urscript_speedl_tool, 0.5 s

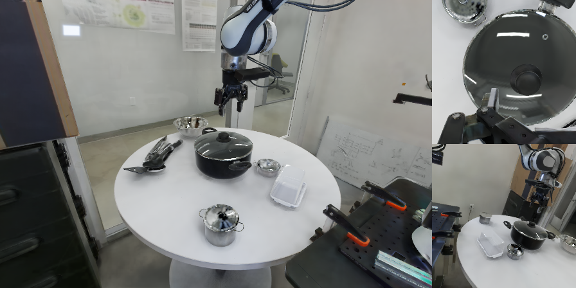R 63 257 770, 0 100 0, -77 0 -63, 82. Camera 509, 1 45 89, 100 -2 0

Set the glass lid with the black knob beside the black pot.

speedl(in_tool([-0.030, 0.008, 0.071, 0.00, 0.00, 0.00]), a=5)
rq_move(1)
